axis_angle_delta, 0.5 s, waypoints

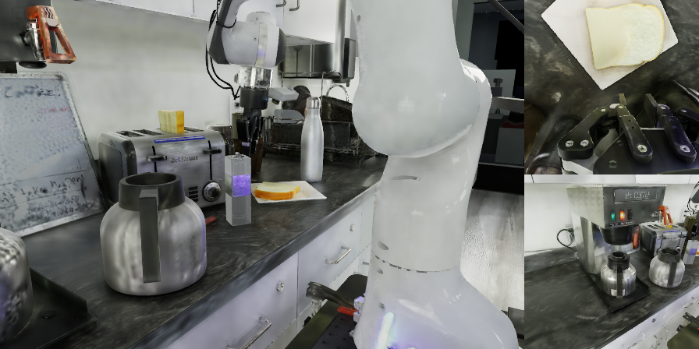R 516 -356 129, 9 3 -100, -18 98 1, 32. Camera -99 511 313, 54 -81 -23, -83 -55 0

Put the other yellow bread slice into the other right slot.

position: -0.8 -0.2 -6.4; rotation: -0.22 0.47 0.86 5.3; gripper: 5.4
